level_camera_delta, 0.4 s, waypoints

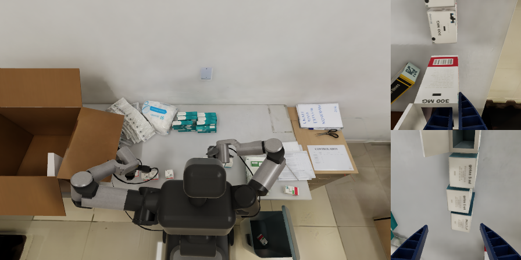R 71 1256 480, -20 95 24, -2 24 -97, 65. L -422 1244 364, -21 98 -1, 6 0 -100, 6. Camera 1429, -1 88 48, 100 1 0

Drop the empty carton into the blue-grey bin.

R500500500500500500501 L625483551506497457496
